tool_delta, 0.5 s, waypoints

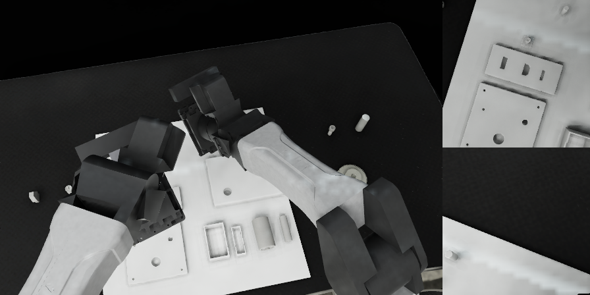R -33 723 389, -36 75 55, 84 0 55, 31. L -107 604 166, -16 94 30, 88 0 47, 43. Camera 763, 0 89 46, 100 0 0

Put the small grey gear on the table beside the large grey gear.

R489500502499497501497 L500500500500500500499
